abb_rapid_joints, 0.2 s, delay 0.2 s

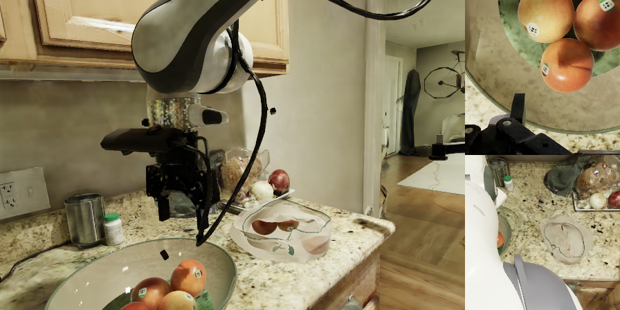R joints 14 21 -11 -101 6 122 92, 647 52 168, -1 3 -100, 100 -3 -1, 88. Camera 319 390 366, 53 -83 -17, -85 -53 -6
MoveAbsJ [13.7,20.6,-10.9,-101.0,5.6,122.3,92.4], vmax, fine, tool0;
g_MoveTo 88.0;

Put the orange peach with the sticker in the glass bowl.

MoveAbsJ [14.1,20.9,-11.3,-100.0,4.1,121.9,93.7], vmax, fine, tool0;
